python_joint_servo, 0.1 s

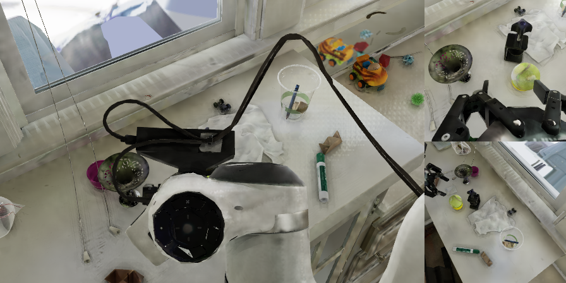R joints 14 -26 22 -152 -45 145 -85, 431 217 111, 64 -21 -74, -38 -92 -6, 78. Camera -6 360 744, 62 -26 -74, -39 -92 0
arm.servo_j([0.250, -0.462, 0.392, -2.651, -0.783, 2.533, -1.483])
arm.gripper.move(0.078)

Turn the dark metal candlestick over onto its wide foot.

arm.servo_j([0.098, -0.453, 0.561, -2.691, -1.175, 2.696, -1.198])
